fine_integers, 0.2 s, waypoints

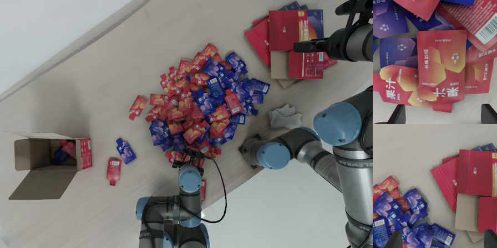R 294 -541 439, 40 -22 -89, -49 -87 0, 88. L 174 22 83, 1 0 -100, -81 -59 0, 83. Camera 302 -66 999, 4 -3 -100, -60 -80 0
29375,-54109,43894,28515,-7503,6837,8755,17420,2240,8260,-27985,14253,-119,8344

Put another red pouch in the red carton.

29366,-54108,43875,28511,-7517,6828,8760,18053,1254,7166,-28063,14293,-150,8292
